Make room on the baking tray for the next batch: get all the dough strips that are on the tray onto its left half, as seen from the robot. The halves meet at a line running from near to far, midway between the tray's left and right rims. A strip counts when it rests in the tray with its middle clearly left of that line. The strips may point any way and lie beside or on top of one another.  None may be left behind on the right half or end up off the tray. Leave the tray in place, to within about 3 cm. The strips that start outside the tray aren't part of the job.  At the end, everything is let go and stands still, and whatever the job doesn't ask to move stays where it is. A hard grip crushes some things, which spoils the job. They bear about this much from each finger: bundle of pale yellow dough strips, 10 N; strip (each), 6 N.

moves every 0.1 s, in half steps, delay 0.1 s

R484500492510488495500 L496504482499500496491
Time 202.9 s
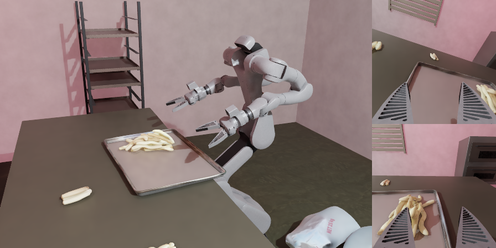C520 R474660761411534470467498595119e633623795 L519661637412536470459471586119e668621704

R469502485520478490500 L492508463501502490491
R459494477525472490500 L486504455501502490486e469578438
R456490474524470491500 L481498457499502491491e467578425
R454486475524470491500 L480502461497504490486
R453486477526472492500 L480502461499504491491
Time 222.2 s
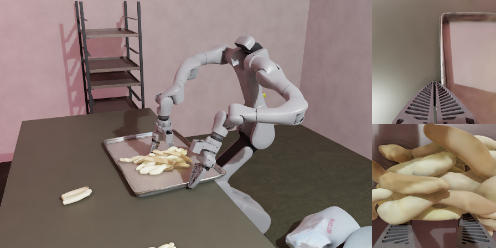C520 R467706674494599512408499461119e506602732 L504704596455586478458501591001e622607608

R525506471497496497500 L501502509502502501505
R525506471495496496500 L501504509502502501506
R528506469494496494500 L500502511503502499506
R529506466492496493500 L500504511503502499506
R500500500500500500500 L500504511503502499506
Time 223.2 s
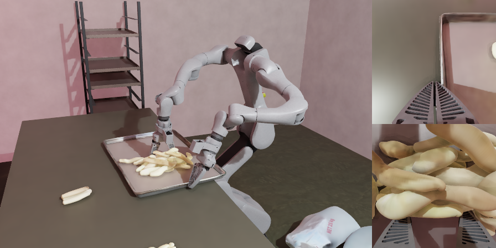C520 R468707671495599511408499461119e508603731 L504704596454586478459501591001e622607608

L503504510503502499505
L503504510503502499505
L503504510501500498505
L503504510501500498505
L501504509503502499505
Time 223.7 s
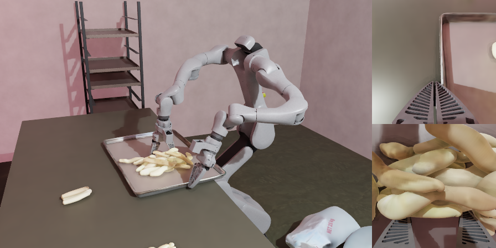C520 R467706671495599511408499461119e508602731 L504704596454586478458501591001e622607608

L501504509502502501505
L504504508502502501505
L504504506501502498506
L503504503501500498505
L503504503501500498505
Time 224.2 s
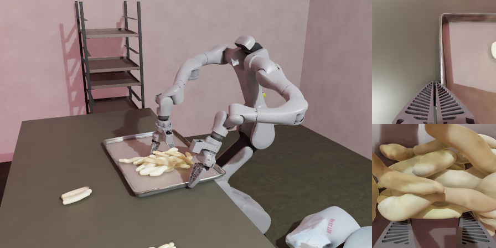C520 R467706672495599511408499461119e507602731 L504704597454586479459500591001e622607608

L503504503501500498505
L503504503501502498505
L503504503500502500505
L503504503502500501505
L503504503501500498505
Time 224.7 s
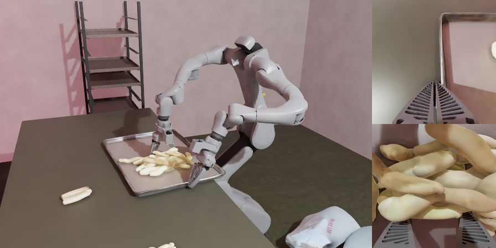C520 R467706672495599511408499461119e507602731 L504704597454586479459501591001e621607608

L503502503501500498505
L501502503500502500505
L502502501502500501505
L504502501502500501505
L501502503501500498505
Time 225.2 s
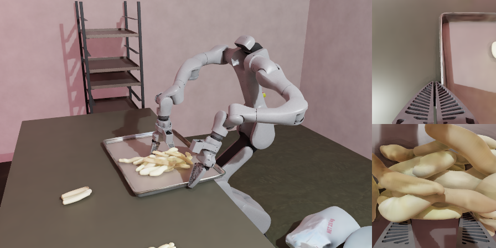C520 R467706671495599511408499461119e507602731 L504704597454586479459500591001e622608608

L502504501501502498505
L502502501500502500505
L502502501500500500505
L502502501500500500505
L502502501500500500505
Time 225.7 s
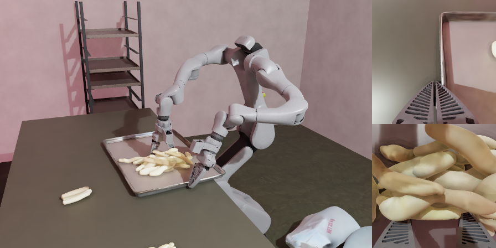C520 R467706672495599511408499461119e507602731 L504704598454586479459500591001e622608608

L500500500500500500505
L500500500500500500505
L500500500500500500505
R501502504503496499500 L500500500500500500505
R499502510503494499500 L500500500500500500505
R502504501503494499500 L500500500500500500505
R507504492 L500500500500500500505
R510506484498498499500 L500500500500500500505
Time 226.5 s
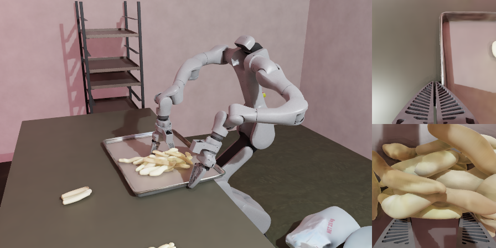C520 R468706672496599512408501460119e508603731 L504704597454586479459500591001e622608608

R512506485e505504498 L500500500500500500505
R515506482496498499500 L500500500500500500505
R521506478494498498500 L500500500500500500505
R523506476493498495500 L499500502500500500505
R524504479494496494500 L499500504500502500505
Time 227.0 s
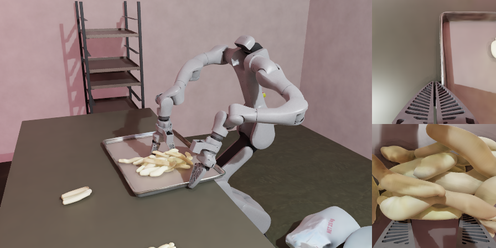C520 R468706670495599510408499460119e509603730 L504704597454586479458501591001e622608608

R526504475494496494500 L500502506502502501505
R526504473494496494500 L500502506502502501505
R527506471493496495500 L500502506503502499505
R523506476495498496500 L500502506501502498505
R522506480496498494500e510510495 L500502506500502500506
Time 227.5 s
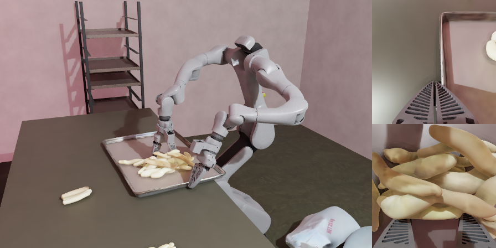C520 R470706665496600506408499460119e509603730 L504704597454586479459501591001e622608608

R524504479496496494500 L500502506502500501506
R521506482495496496500 L499502508502500501506
R519504483497496497500 L499502508502500501505
R519504481495498496500e508508494 L499502508502500501505
R519504481495496496500 L499502508503502499505
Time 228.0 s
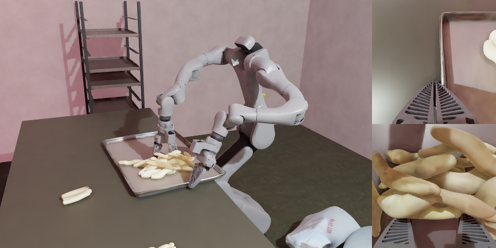C520 R472706662498600503408499460119e510604730 L504704597454586478459501591001e622608608

R512506496 L499502508503502499506
R506506500e508502494 L500502506502502501506
R504504499e509502493 L500502506502500501506
R504504499 L500502506502500501506
R504504499 L500502506502500501505
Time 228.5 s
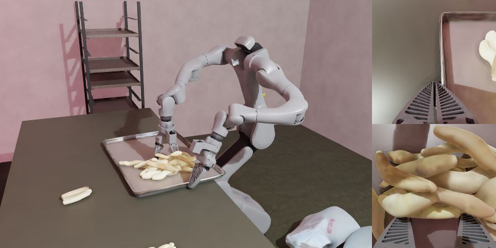C520 R473707661499600501409500459119e510605730 L504704597454586478459501591001e622607608

R504504499 L500502506502502501505
R504504499 L500502506503502499505
R504502499 L500502506503502499505
R504502499 L500502506502502501505
R504502499 L500502506500500500505
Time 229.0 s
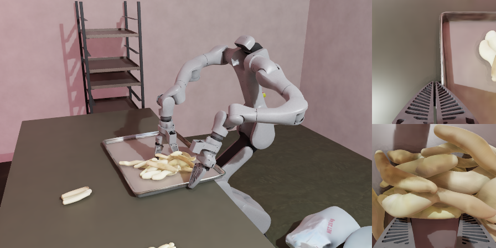C520 R474707661499600501409500459119e510605730 L504704597454586479459501591001e622607608

R504502499e506500494 L500502506500500500505
R504502499e507500492 L500502506502502501505
R504502499e507500492 L500502506502502501505
R504502499e507500492 L500502506503500499505
R504502499e507500492 L500502506503500499505
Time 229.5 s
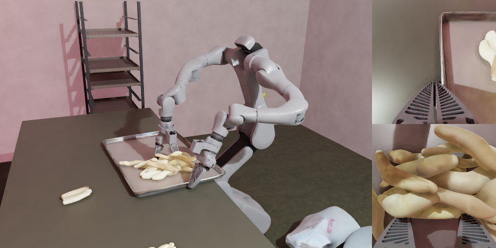C520 R474707661499600501409499458119e510605730 L504704597454586478459501591001e622608608

R504502499 L500502506502502501505
R504502499 L500502506502502501506
R504500499 L500502506502502501506
R504500499 L500502506500502500505
R504502499e507500492 L500502506501502498505
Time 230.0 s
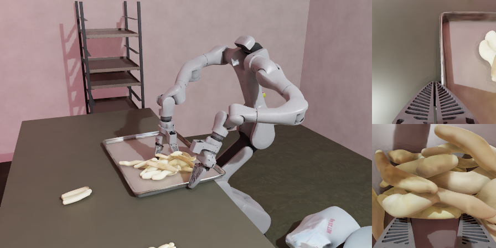C520 R474707661499600501409499458119e509604731 L504704597454586479459501591001e622607608

R482482521498500506500e453476539 L500502506501500498506
R461464544494500511500e415458578 L500500506502500501506
R436454550493502514500 L500502506502502501506
R421460544493504514500 L500502506502502501505
R434468532494502511500 L501502504500500500505
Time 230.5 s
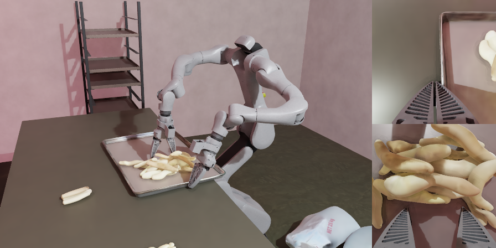C520 R467701666492600497410491457119e498599742 L504704597454586479459501591001e622608608

R432474525496502511460 L501502503500500500505
R424474518493502513460 L501502503500500500505
R421474513493500513460 L499502502502500501505
R420476510493500513460 L499502502502500501505
R417480507493500513460 L501502503501502498505
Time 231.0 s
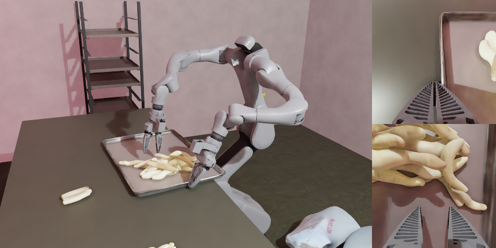C520 R451695671484598492411482458053e492595750 L504704597454586479459500591001e622608608

R418484510495500513467 L501502503501502498505
R416490509495502513482 L501502503500500500505
R416494504493502514500 L501502503500500500505
R430500505495500513506 L501502503500500500505
R437512505495500513500 L502502501500500500505
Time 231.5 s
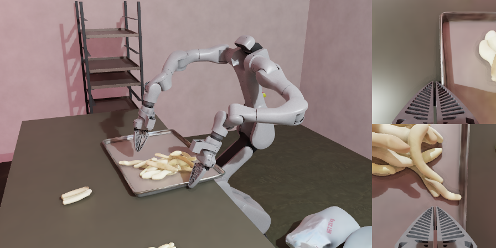C520 R433692670473595486413470460003e491596754 L504704597454586479459501591002e622608608

R429520503493500514500 L502502501500500500505
R443536506492500516500 L501502503500502500505
R460546505492500516500 L501502503500502500505
R485546505497500509500e508546513 L501502503501500498505
R493540508e512538502 L501500503501500498505
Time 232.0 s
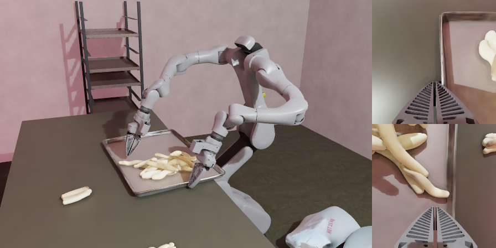C520 R421698669462590479419457461004e491602757 L504704597454586479459501591002e622608608

R501536509 L500500500502502501505
R501526504 L500502500502502501505
R503516492 L503502499500500500505
R506510489 L503502499500500500505
R510504484 L501500498500500500505
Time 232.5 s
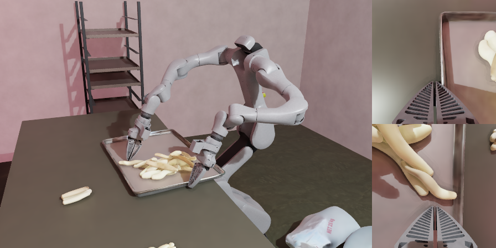C520 R422705669462590480418457462004e493608756 L504704598454586480459500591002e622607608

R510502484 L501500498500500500505
R509500486 L501500498498500499505
R508500488 L501500498498500499505
R509500486 L500500500500500500505
R509500486 L498500499500500500505
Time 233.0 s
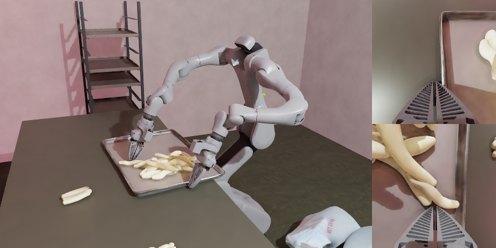C520 R425705665462590480419457461004e495608753 L504704598454587479459500591002e622608608

R509500486 L498498499500500500505
R514500484 L498498499500500500505
R517500481 L500500500500500500505
R517502483 L500500500500500500505
R513502488 L498498499500500500505
